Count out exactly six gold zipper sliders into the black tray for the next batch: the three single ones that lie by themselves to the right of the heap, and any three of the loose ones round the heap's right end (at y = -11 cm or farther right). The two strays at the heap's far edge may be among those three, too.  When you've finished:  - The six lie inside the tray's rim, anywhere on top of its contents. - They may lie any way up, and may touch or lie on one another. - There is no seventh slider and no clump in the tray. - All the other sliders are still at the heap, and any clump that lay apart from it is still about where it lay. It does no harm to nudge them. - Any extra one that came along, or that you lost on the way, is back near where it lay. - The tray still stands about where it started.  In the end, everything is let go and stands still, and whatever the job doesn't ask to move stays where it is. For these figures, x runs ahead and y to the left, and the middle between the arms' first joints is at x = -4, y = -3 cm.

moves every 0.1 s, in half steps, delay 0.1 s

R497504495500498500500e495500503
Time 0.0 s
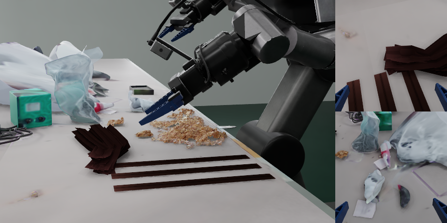C512 R496515646431558457447499585101e602486650 L485547455419559504505501600101e595511488

R488518482505490497500e484498516
R479536465509478493500e467494532
R471552449511468492500e451490544
R472570441516462488500e438486550
R482584441524454485500e428480554
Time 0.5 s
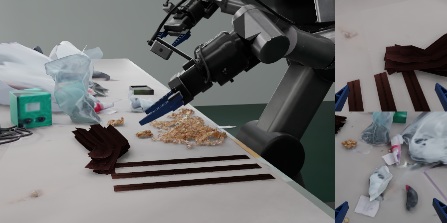C512 R492524639442565451433496575101e595484656 L485547455419559504505501600101e595511488

R496596447531450484500e421472555
R509604465535448481500e418462553
R525608492541448480500e414456548
R535600523545448480500e417450543
R541590550545452480500e424446536
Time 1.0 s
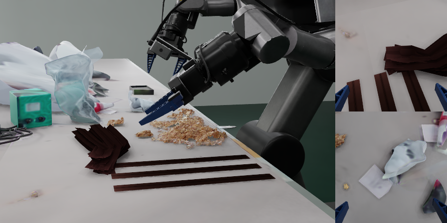C512 R494549632475586456407491536101e576476669 L485547455419559504505501600101e595511488

R542576575545456482500e431444529
R540558589543462484500e443448520
R534538590538470487500e453454516
R521522576528478490500e466464509
R513512548517486494500e479478505
